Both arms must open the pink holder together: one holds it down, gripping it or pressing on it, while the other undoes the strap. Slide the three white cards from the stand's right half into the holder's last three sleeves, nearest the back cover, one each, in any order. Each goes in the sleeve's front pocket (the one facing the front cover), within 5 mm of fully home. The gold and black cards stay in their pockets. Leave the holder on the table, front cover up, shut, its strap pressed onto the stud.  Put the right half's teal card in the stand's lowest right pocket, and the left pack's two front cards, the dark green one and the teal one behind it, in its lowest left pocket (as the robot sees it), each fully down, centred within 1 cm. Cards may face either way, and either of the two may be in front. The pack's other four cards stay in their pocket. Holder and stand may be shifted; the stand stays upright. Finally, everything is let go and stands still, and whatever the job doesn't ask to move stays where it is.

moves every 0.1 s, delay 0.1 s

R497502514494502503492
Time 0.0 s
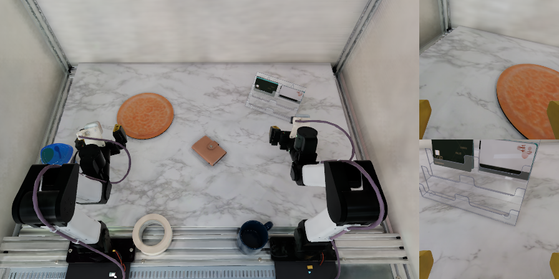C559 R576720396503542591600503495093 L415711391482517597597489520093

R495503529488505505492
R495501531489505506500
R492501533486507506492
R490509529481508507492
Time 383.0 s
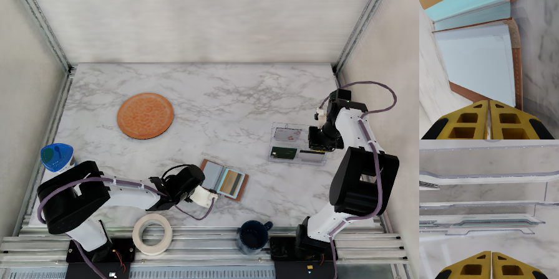C559 R594718373501599512599500486000 L498735356537574556455567441000

R501509508 L498514497497501504500
R501509508 L498514497497500504500
R500509507 L498514497497500504500
R500509507 L498514497497500504500
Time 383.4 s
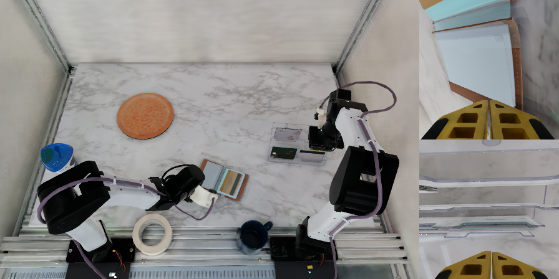C559 R594718373501599512599500487000 L498735356537574556455567441000

R500507506 L498514497497501504500
R500505504 L498514498497501504500
R500502502 L498514497497501504500
L498514497497500504500
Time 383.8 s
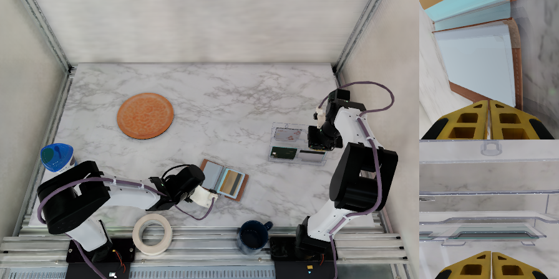C559 R595720375501599512599500487000 L498735356537574556455567441000

L498514497497500504500
L498514497497500504500
L498514497497501504500
L498514497497501504500
L498514497497501504500
L498514497497500504500
L498514497497500504500
L498514497497500504500
L498514497497501504500
R499504499 L498514498497501504500
R499507499498500501500 L498514497497501504500
R498508498497500501500 L498514497497500504500
R498510498496500501500 L498514497497500504500
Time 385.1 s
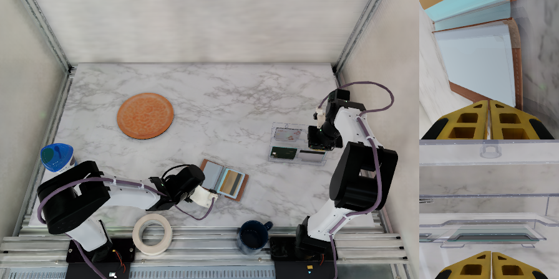C559 R595721375501599512599500488000 L498735356537574556455567441000

R498509499497500501500 L498514497497500504500
R498507500 L498514498497501504500
R498504500 L498514497497501504500
R498502500 L498514497497501504500
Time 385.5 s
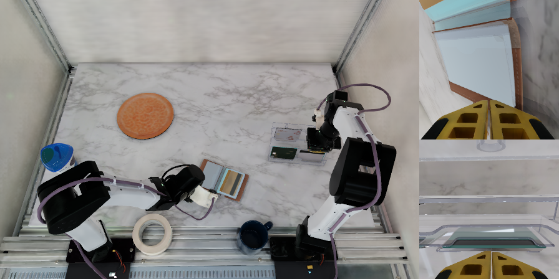C559 R595723375500600508599501488000 L498735356537574556455567441000

R498503500 L498514497497500504500
R498502500 L498514497497500504500
R498502500 L498514497497500504500
R498502500 L498514497497501504500
R498502500 L498514497497501504500
R499502500 L498514497497501504500
R499503500 L498514497497500504500
R499502500 L498514497497500504500
R499502500 L498514497497500504500
R500502500 L498514497497501504500
R500502499 L498514497497501504500
R499502495499500500500 L498514498497501504500
R499502490 L498514497497500504500
R498501486 L498514497497500504500
R498499481498500501500 L498514497497500504500
R497498480497500501500 L498514497497501504500
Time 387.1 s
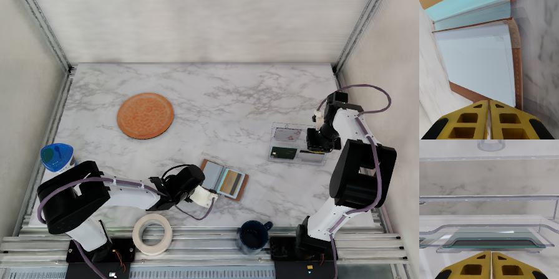C559 R595723375501599511599500488000 L498735356537574556455567441000

R496498477495500501500 L498514497497501504500
R496498475494500501500 L498514497497501504500
R496497474494500502500 L498514497497500504500
R496498473494500502500 L498514497497500504500
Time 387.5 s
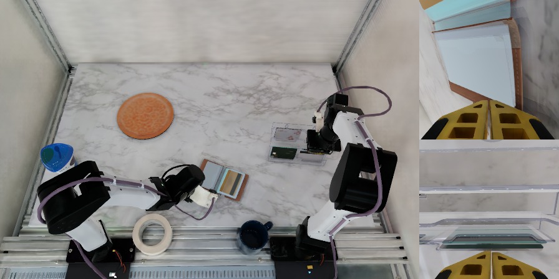C559 R595723373501599513599500488000 L498735356537574556455567441000

R496497472493500502500 L498514498497500504500
R497497474493500502500 L498514498497501504500
R497497478494500502500 L498514497497501504500
R497497479494500502500 L498514497497501504500
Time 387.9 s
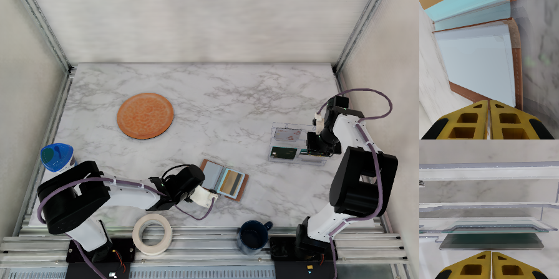C559 R594723371501599513599500487000 L498735356537574556455567441000

R497497480494500502500 L498514497497500504500
R497496481494500501500 L498514497497500504500
R500500500500500500500 L498514497497500504500
R500500500 L498514497497501504500
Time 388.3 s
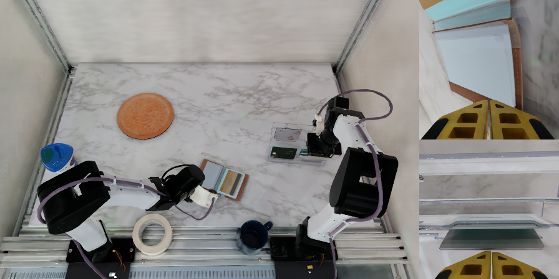C559 R594723370501599511599500487000 L498735356537574556455567441000

R501500503 L498514497497501504500
R500500503 L498514497497501504500
R500499503 L498514497497500504500
R500499502 L498514497497500504500
R500500502 L498514497497500504500
R500500503 L498514497497501504500
R500499503 L498514497497501504500
R501499503 L498514497497501504500
R501499503 L498514497497500504500
R500499503 L498514497497500504500
R501499506 L498514497497500504500
R501499508 L498514497497501504500
R501498511 L498514497497501504500
R502497513 L498514497497501504500
R502497516 L498514497497500504500
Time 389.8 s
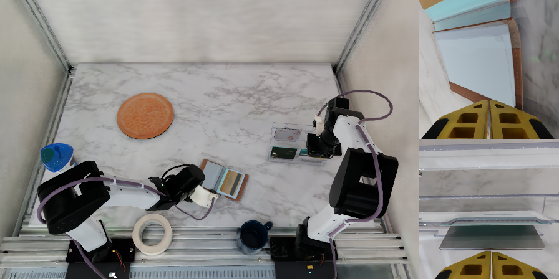C559 R594723370501599511599501487000 L498735356537574556455567441000

R502496518 L498514497497500504500
R502497515 L498514497497500504500
R501497511 L498514497497501504500
R501497509 L498514497497501504500
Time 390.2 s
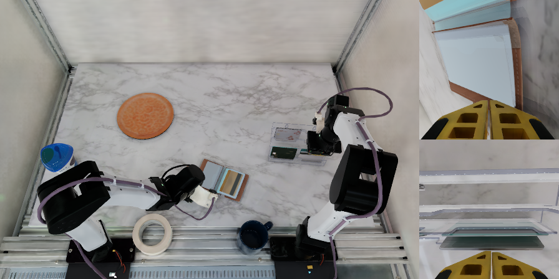C559 R594723372501599512599501487000 L498735356537574556455567441000

R501497509 L498514497497501504500
R500500500500500500500 L498514497497500504500
L498514497497500504500
L498514497497500504500
L498514497497501504500
L498514497497501504500
L498514497497501504500
L498514497497500504500
L498514497497500504500
L498514497497500504500
L498514497497501504500
L498514498497501504500
L498514497497501504500
R500500502 L498514497497500504500
R500500503 L498514497497500504500
R501500505 L498514497497500504500
R501500507 L498514497497501504500
R501500507 L498514497497501504500
R501500506 L498514497497501504500
R501500505 L498514497497500504500
R501500504 L498514497497500504500
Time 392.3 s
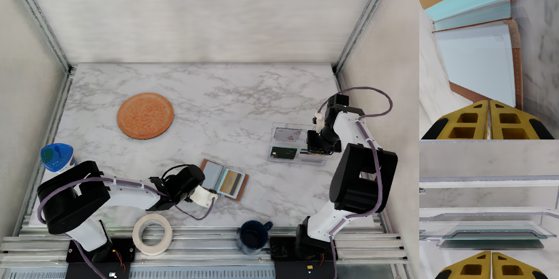C559 R594723373500599512599501487000 L498735356537574556455567441000

R500500500 L498514497497500504500
L498514497497501504500
L498514497497501504500
L498514497497501504500
L498514497497500504500
L498514497497500504500
L498514497497500504500
L498514497497501504500
L498514497497501504500
L498514497497501504500
L498514497497500504500
L498514497497500504500
R500500501 L498514497497500504500
R500500502 L498514497497501504500
R500499503 L498514497497501504500
R500499504 L498514497497501504500
R500499504 L498514497497500504500
R500498503 L498514497497500504500
R500498503 L498514497497500504500
R500497503 L498514497497501504500
R500497502 L498514497497501504500
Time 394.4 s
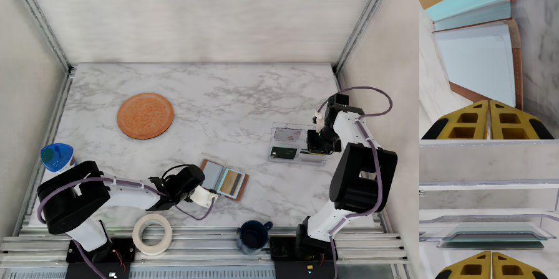C559 R594723373500599512599501487000 L498735356537574556455567441000

R500497501 L498514497497501504500
R500497500 L498514497497500504500
R500499500 L498514497497500504500
R500500500 L498514497497500504500
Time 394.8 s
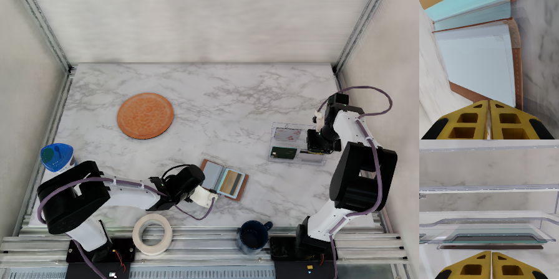C559 R595723374500599512599501487000 L498735356537574556455567441000

R500502501 L498514497497501504500
R500500500 L498514497497501504500
L498514497497501504500
L498514497497500504500
L498514497497500504500
L498514497497500504500
L498514497497501504500
L498514497497501504500
L498514497497501504500
L498514497497500504500
L498514497497500504500
L498514497497500504500
L498514497497501504500
R499500496 L498514497497501504500
R499500491 L498514497497501504500
R499501491 L498514497497500504500
R499501488 L498514497497500504500
R499501486 L498514497497500504500
R499501485 L498514497497501504500
R499501484 L498514497497501504500
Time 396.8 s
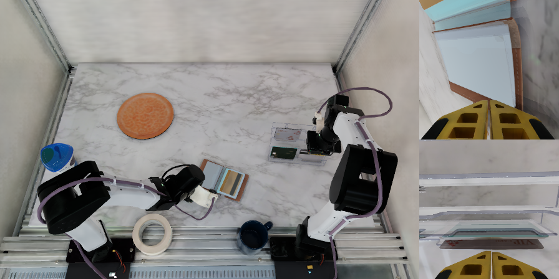C559 R594723372501599512599501487000 L498735356537574557455567441000

R499501484499500501500 L498514497497501504500
R499500484 L498514497497500504500
R500500487 L498514497497500504500
R500500489 L498514497497500504500
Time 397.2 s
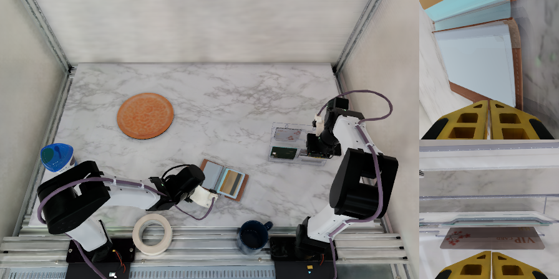C559 R594723369501599512599501487000 L498735356537574557455567441000

R500500491 L498514497497501504500
R500500491 L498514497497501504500
R500500491 L498514497497501504500
R500500500500500500500 L498514497497500504500
R500500500 L498514497497500504500
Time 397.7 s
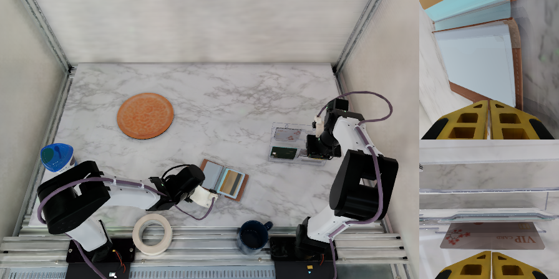C559 R593723368501599511599501487000 L498735356537574557455567441000

R501500502 L498514497497500504500
R502500502 L498514497497501504500
R502499502 L498514497497501504500
R501500502 L498514497497501504500
R501499502 L498514497497500504500
R501500502 L498514497497500504500
R501500502 L498514497497500504500
R501500502 L498514497497501504500
R500500502 L498514497497501504500
R500500502 L498514497497501504500
L498514497497500504500
R501500502 L498514497497500504500
R501499502 L498514497497500504500
L498514497497501504500
R500499502 L498514497497501504500
R500500502 L498514497497501504500
R500500502 L498514497497500504500
R501499502 L498514497497500504500
L498514497497500504500
R500492501500501500500 L498514497497501504500
R500484501500502500500 L498514497497501504500
R500484501501510502514 L498514497497501504500
R500488498501518503506 L498514497497500504500
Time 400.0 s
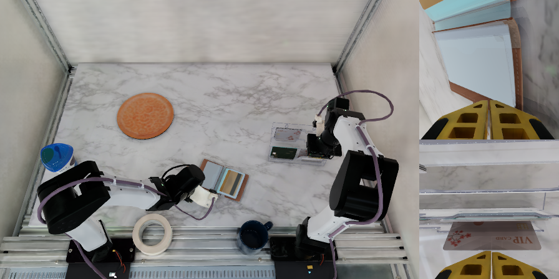C559 R594722369501599512599501486001 L498735356537574557455567441000

R499493494500524504500 L498514497497500504500
R499493494500528505500 L498514497497500504500
R499493494501530506506 L498514497497501504500
R499493495502531506506 L498514497497501504500
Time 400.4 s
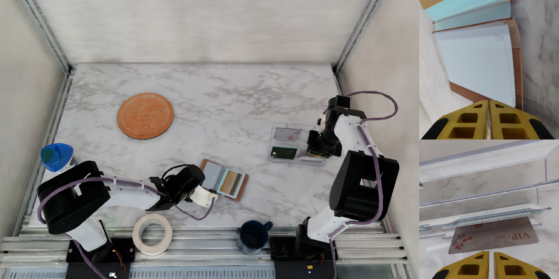C559 R594721370501599512595503468004 L498735356537574557455567441000

R499494495502531506505 L498514497497501504500
R498494495503531506500 L498514497497500504500
R499494494503532505500 L498514497497500504500
R499495494503532505500 L498514497497500504500
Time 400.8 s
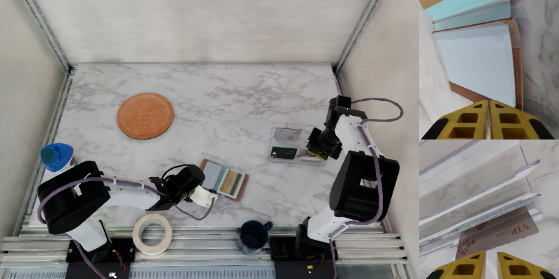C559 R594720370500599513583507444008 L498735356537574557455567441000

R499496495503532505500 L498514497497501504500
R499498495503532505500 L498514497497501504500
R500498495503532505506 L498514497497501504500
R500497496504532505506 L498514497497500504500
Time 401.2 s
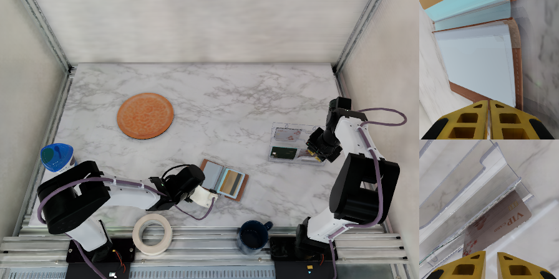C559 R594721369500599513563510423009 L498735356537574557455567441000

R501496497505532505505 L498514497497500504500
R501497497505532505500 L498514497497500504500
R501497498505532505500 L498514497497501504500
R500497498504531505500 L498514497497501504500
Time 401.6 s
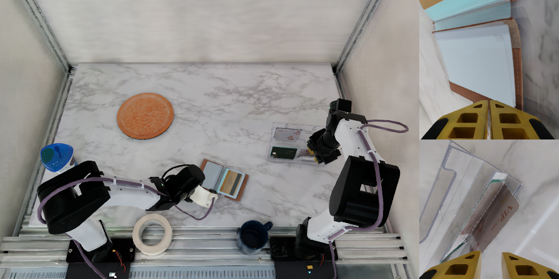C559 R594721369501599515539513409015 L498735356537574557455567441000

R500497498504531505505 L498514497497501504500
R500497497504531505505 L498514497497500504500
R501497497504532505500 L498514497497500504500
R501497497504532504500 L498514497497500504500
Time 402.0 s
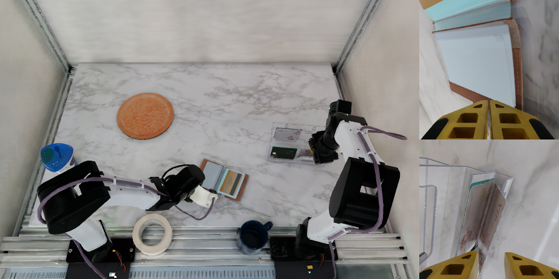C559 R595721369501599516513516402020 L498735356537574557455567441000

R501497497504524503500 L498514497497501504500
R500497497503516502500 L498514497497501504500
R500497497502509501500 L498514497497501504500
R500497497502505500500 L498514497497500504500
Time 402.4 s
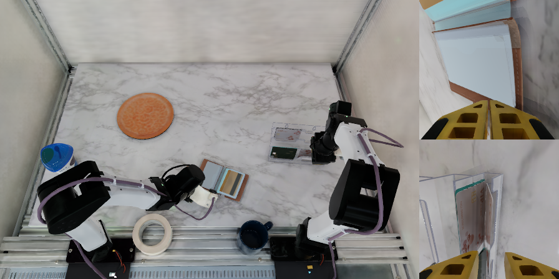C559 R595721369502598517492517402020 L498735356537574557455567441000

R500497497502504500500 L498514497497500504500
R500497497502503500500 L498514497497500504500
R500497497 L497514497497501504500
R500498498 L498514497497501504500
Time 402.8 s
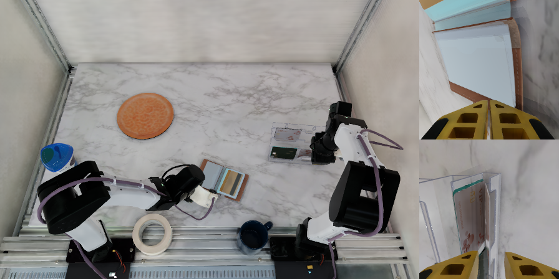C559 R595721369502598519489519402020 L498735356537574557455567441000

L498514497497501504500
L498514497497500504500
L498514497497500504500
L498514497497500504500
L498514497497501504500
R501505500498500500500 L498514497497501504500
R501509501496500501500 L498514497497501504500
R501511501495500501500 L498514497497500504500
R501512501495500501500 L498514497497500504500
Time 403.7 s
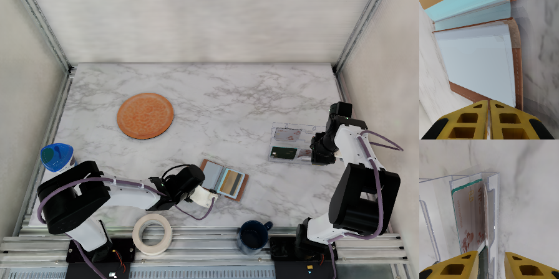C559 R595721369502598519488519402020 L498735356537574557455567441000

R501512502495500501500 L498514497497500504500
R502511503495500501500 L498514497497501504500
R502512504495500501500 L498514497497501504500
R502512505495500501500 L498514497497501504500
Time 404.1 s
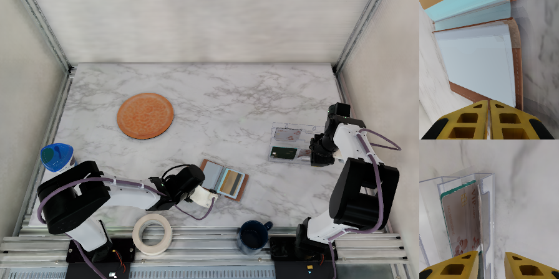C559 R595724368501599515488515402020 L498735356537574557455567441000

R502508506497500501500 L498514497497500504500
R502504506 L498514497497500504500
R503501506 L498514497497500504500
R503501506 L498514497497501504500
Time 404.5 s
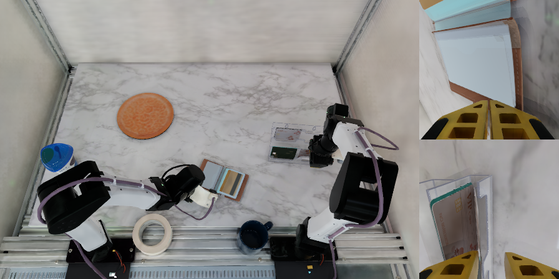C559 R595726368501599512488512402020 L498735356537574557455567441000

R503501506 L498514497497501504500
R502501506 L498514497497501504500
R502501505 L498514497497500504500
R501500503 L498514497497500504500
L498514497497500504500
